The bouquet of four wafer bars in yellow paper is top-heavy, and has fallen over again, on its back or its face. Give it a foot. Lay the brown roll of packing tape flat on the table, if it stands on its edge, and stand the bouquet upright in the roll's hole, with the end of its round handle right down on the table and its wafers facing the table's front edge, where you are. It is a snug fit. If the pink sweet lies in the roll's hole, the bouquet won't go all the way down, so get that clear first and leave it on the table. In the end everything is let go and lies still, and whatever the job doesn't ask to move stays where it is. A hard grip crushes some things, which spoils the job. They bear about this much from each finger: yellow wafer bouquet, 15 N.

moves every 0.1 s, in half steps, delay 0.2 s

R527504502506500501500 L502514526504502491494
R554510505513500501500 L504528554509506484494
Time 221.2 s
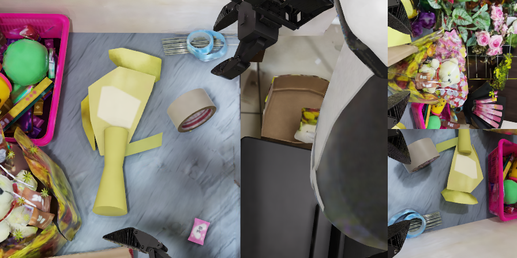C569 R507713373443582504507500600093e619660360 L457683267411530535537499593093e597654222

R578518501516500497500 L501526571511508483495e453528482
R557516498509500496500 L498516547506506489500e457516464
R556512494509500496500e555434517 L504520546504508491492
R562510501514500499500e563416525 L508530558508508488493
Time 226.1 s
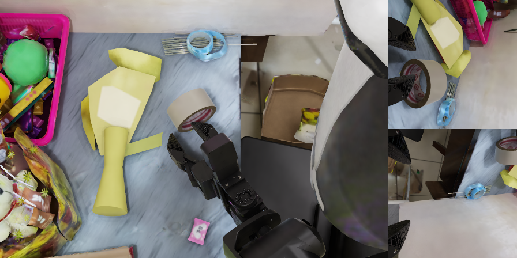C569 R572718375441562552508441580093e650604367 L493729340455545577586499551042e567669223

L493506514e476506501
L495504507
L498506509
L496506511
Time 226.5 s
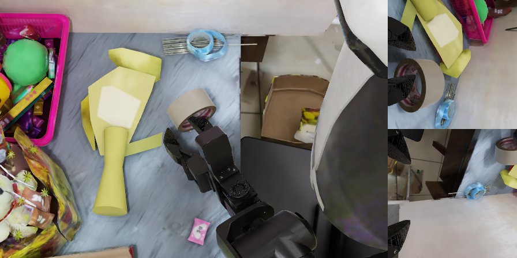C569 R572718375441562552508441580093e650604367 L491731343455545577586499550042e564671225

L495506513
L496504509e482502500
L499502504502500500492e485502495
L500500500500502500492
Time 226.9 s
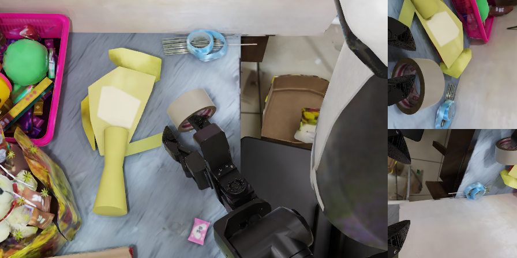C569 R572718375441562552508441580093e650604367 L490732345455545577586499550042e562671226

L502500500500500500484
L500500502500500500484
L500500502500500500484
L500500500500500500484
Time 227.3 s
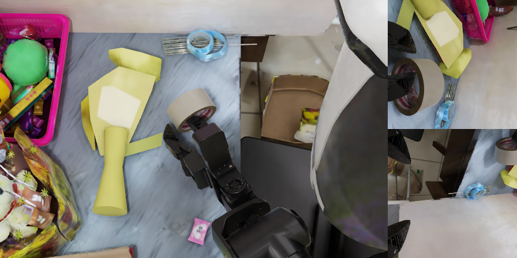C569 R572718375441562552508441580093e650604367 L490733345455545577586499550029e561672226

L500500500500500500487
L500500500500500500489
L500500500500500500491
L500500500500500500495
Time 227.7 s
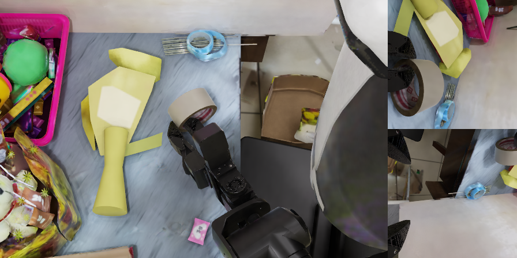C569 R572718375441562552508441580093e650604367 L490733345455545577586499550013e561672226

L500500500500500500495
L500500500500500500495
hold
hold
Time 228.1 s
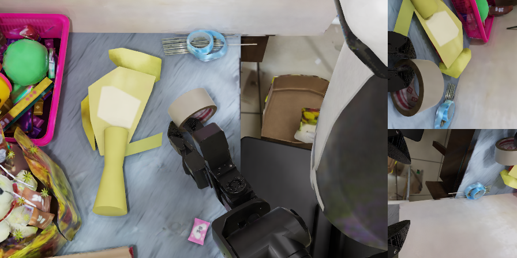C569 R572718375441562552508441580093e650604367 L490732345455545577586499550013e561671226

hold
L500494500503498495490
L502488500506496490490
L500480500509492486490
L500476502510490481490
L500474502515488476490e508498498
L500474502518488471490e506498499
